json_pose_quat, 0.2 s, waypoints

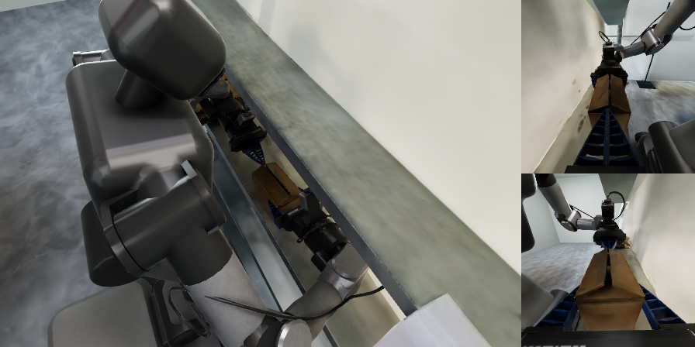R 291 -42 82, -10 98 -14, 99 10 0, 82. L 282 77 111, 10 -98 -17, -99 -10 1, 0. Camera 0 -501 825, 28 58 -77, 90 -43 0
{"right": {"position": [0.291, -0.042, 0.082], "rotation": [0.488, -0.506, -0.561, -0.438], "gripper": 0.082}, "left": {"position": [0.282, 0.077, 0.111], "rotation": [0.433, 0.571, -0.511, 0.475], "gripper": 0.000}}

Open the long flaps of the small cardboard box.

{"right": {"gripper": 0.068}, "left": {"position": [0.280, 0.068, 0.108], "rotation": [0.432, 0.572, -0.511, 0.473]}}
